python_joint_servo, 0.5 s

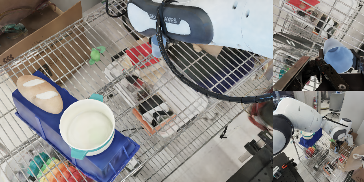R joints 5 58 -15 -70 15 127 -132, 756 -68 95, 1 -1 -100, -86 -50 -1, 50. Camera 337 332 855, 38 -28 -88, -60 -80 0
arm.servo_j([0.094, 1.018, -0.267, -1.223, 0.258, 2.221, -2.306])
arm.gripper.move(0.050)

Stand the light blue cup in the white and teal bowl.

arm.servo_j([0.204, 0.695, -0.258, -1.436, 0.174, 2.102, -2.395])
arm.gripper.move(0.010)
